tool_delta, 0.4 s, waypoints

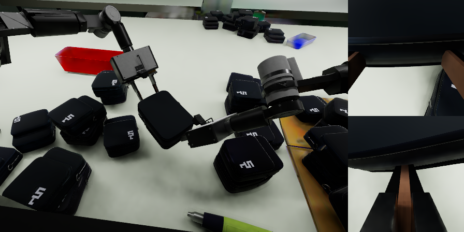R 33 439 310, -63 72 28, 69 37 62, 0. L -89 397 467, 39 77 -50, -78 0 -62, 61. Base. Head 6 47. Camera 612, 0 73 68, 100 0 0

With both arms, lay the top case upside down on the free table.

R501497503498500503500 L498500505499499502499 B500500501 E498498
